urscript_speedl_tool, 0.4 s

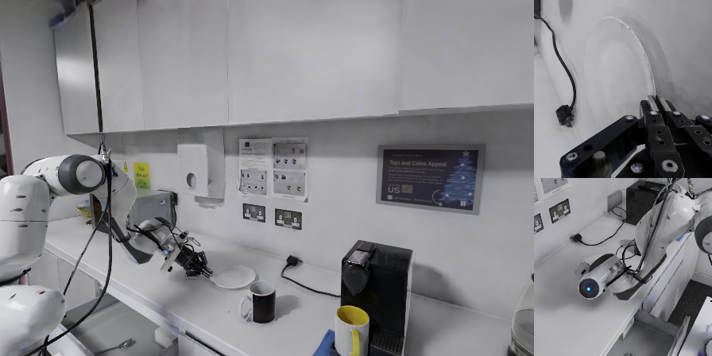R -238 531 1029, 82 57 -6, -56 82 4, 5. Camera 559, 0 12 99, 100 0 0

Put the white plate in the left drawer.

speedl(in_tool([0.000, -0.075, -0.051, 0.00, 0.02, 0.01]), a=5)
rq_move(254)
